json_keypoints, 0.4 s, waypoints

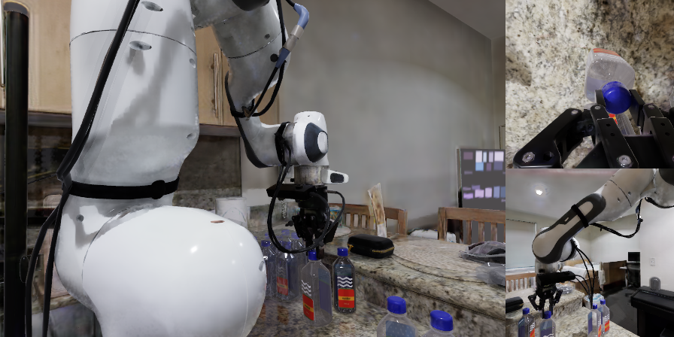R 482 207 205, 2 -1 -100, 5 100 0, 31. Camera -88 -286 415, 61 79 1, 79 -61 -3
{"arm": {"points": [480.3, 207.2, 324.9, 480.9, 181.1, 205.0, 483.5, 231.9, 204.8]}}

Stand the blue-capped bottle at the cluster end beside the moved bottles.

{"arm": {"points": [524.3, 61.6, 328.0, 523.7, 51.1, 208.1, 524.7, 71.1, 208.0]}}
